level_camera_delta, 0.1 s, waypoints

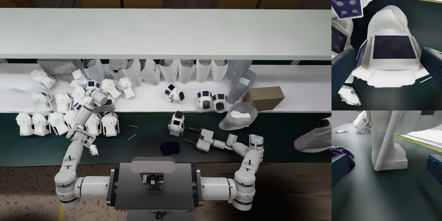R 170 1362 543, -93 9 36, 36 0 93, 93. L -429 1244 654, 0 100 6, 99 -1 13, 75. Camera 1406, 0 88 48, 100 0 0

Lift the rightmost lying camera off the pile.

R500500500500500500501 L499500500500500502497
